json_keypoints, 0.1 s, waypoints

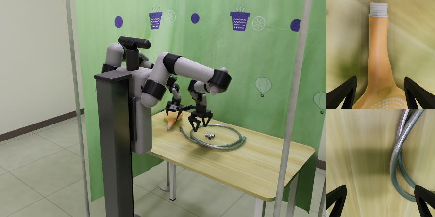R 298 -184 127, -2 -1 -100, 100 -2 -2, 89. L 462 137 55, -14 17 -98, -46 86 22, 61. Camera -1067 -1057 823, 72 60 -34, 64 -77 0
{"right": {"points": [299.6, -183.1, 247.3, 243.0, -183.2, 128.3, 352.1, -185.5, 126.4]}, "left": {"points": [479.5, 117.2, 171.7, 443.5, 172.3, 63.5, 481.0, 102.5, 45.9]}}

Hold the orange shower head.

{"right": {"points": [298.7, -181.2, 247.3, 242.0, -181.2, 128.3, 351.1, -183.5, 126.4]}, "left": {"points": [479.2, 120.3, 151.7, 445.3, 172.5, 42.9, 479.3, 110.0, 26.7]}}
